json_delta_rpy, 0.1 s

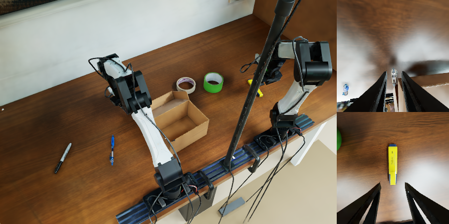R 233 -366 69, 24 -4 -97, -21 -98 -1, 49. L 425 208 26, -32 -16 -93, 17 -98 12, 29. Camera -395 496 1045, 55 -32 -77, -50 -86 0

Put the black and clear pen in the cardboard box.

{"right": {"grip": 0.52}, "left": {"position": {"x": -0.6, "y": 0.2, "z": -2.7}, "rotation": {"roll": -0.2, "pitch": 0.4, "yaw": 0.1}, "grip": 0.30}}
